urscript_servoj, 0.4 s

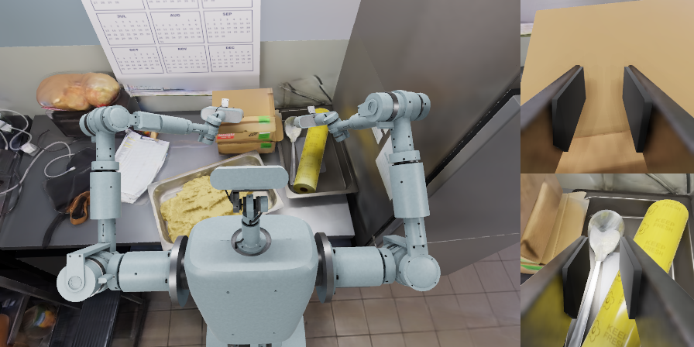R joints 51 95 -73 -85 -123 -14 -63, 712 -242 233, 64 11 -76, 17 -98 0, 24. L joints -52 89 55 -87 -56 33 -111, 754 101 261, 76 -9 -64, -12 -99 0, 31. Camera -198 -9 1271, 52 -2 -85, -2 -100 1
servoj([0.8870, 1.6531, -1.2696, -1.4802, -2.1381, -0.2365, -1.1012]) # right
rq_move(184) # right
servoj([-0.9068, 1.5604, 0.9637, -1.5200, -0.9778, 0.5803, -1.9294]) # left
rq_move(166) # left

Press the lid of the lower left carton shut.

rq_move(183) # right
servoj([-0.9028, 1.5599, 0.9637, -1.5189, -0.9722, 0.5807, -1.9332]) # left
rq_move(155) # left
